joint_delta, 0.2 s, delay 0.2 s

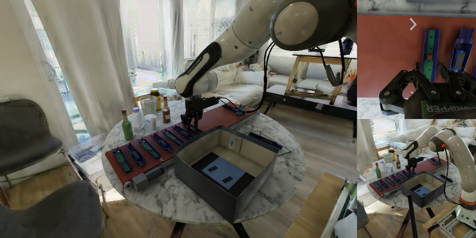R joints 14 40 -16 -95 14 134 -9, 683 3 61, 0 0 -100, -1 100 0, 50. Camera 118 510 510, 71 -53 -46, -60 -80 -3

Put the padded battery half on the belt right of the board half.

R501401480432476471489502
